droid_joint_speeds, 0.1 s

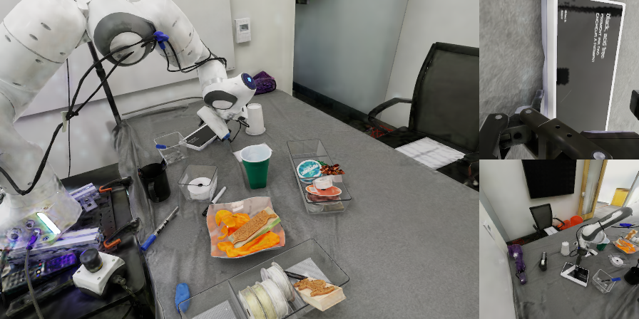R joints -13 54 30 -98 19 130 -37, 553 276 32, -34 57 -75, -38 64 67, 84. Camera 264 -728 588, 32 76 -56, 90 -44 -8

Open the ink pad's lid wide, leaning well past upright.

[0.00, -0.02, 0.01, -0.02, 0.00, 0.01, 0.01, 0.00]
